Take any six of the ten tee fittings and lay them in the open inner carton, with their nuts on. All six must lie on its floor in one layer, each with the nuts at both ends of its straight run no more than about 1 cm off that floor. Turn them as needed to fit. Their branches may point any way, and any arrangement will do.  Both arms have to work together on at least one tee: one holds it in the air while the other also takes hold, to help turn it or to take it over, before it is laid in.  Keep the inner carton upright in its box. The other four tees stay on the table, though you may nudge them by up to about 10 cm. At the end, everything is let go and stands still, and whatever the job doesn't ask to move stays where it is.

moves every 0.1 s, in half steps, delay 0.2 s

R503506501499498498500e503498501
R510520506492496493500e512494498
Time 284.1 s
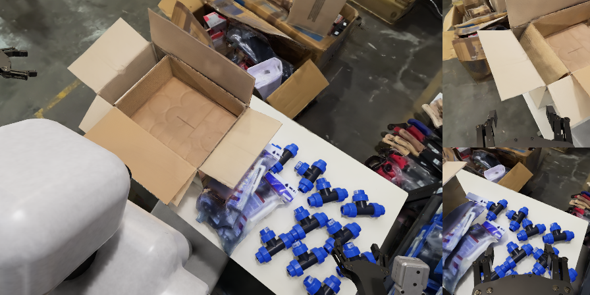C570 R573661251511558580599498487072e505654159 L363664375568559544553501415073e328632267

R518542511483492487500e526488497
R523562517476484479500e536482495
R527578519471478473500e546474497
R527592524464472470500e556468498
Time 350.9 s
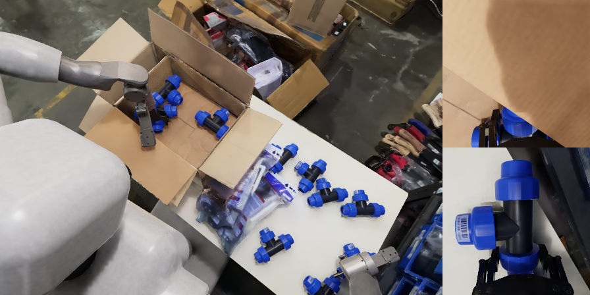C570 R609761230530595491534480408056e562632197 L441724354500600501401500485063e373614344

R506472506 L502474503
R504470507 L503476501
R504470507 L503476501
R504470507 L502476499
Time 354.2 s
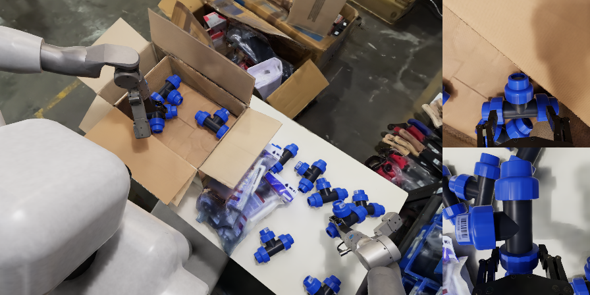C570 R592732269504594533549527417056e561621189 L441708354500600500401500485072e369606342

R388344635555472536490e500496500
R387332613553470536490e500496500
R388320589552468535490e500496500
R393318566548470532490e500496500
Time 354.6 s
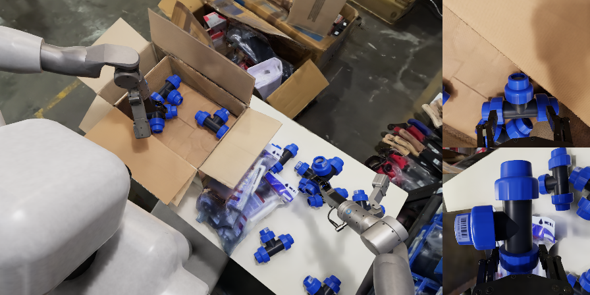C570 R566699301467567566550572452056e561620189 L441708354500600500401500485072e369606342

R398320542544470533490e500496500
R411332521538472531490e500496500
R423348507534474527490e500496500
R435368496529478523490e500498500
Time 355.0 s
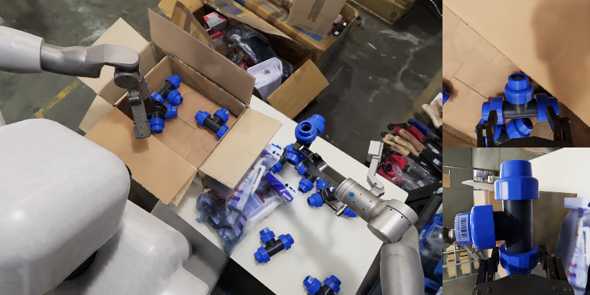C570 R547667310442537573538591484056e561619189 L441708354500600500401500485072e369606342

R450392489523482519490e500498500
R464422489516486516490e500498500
R480456493508492509490e501500502
R491482496504496502490e501500502
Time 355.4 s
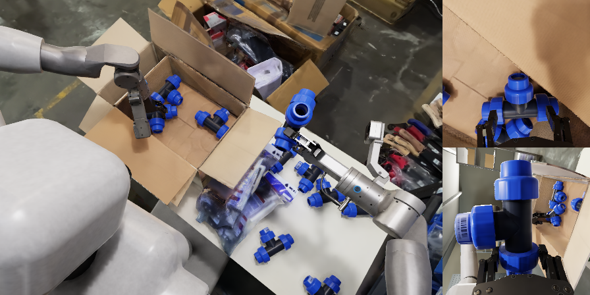C570 R534640309427511568523597508056e561618189 L441708354500600500401500485072e369606342

R495496499
hold
hold
hold
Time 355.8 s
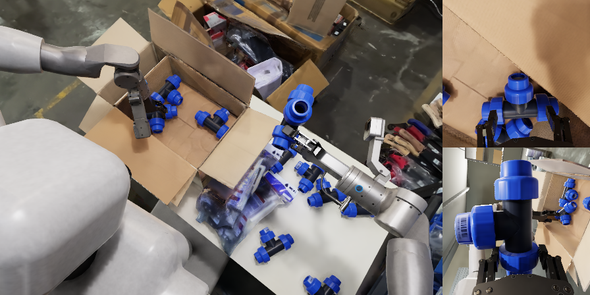C570 R533638308426510567522597510056e561618189 L441708354500600500401500485072e369606342

hold
L518496499501504495500e501502502
L565482497501510477500e500506500
L626458490498516453500e497514502
L666426484497520435500e494520501
L681390475499522425500e493524500
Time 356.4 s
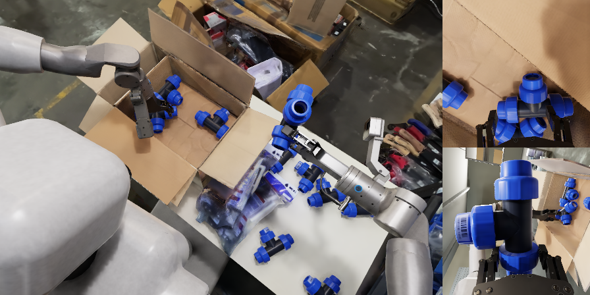C570 R533638308426510566521597510056e561618189 L455704352518598499402518492072e368608342

L676358466497524421500e491526500
L654340458495524422500e490526499
L614342462495520431500e490522499
L575366471496516445500e491518496
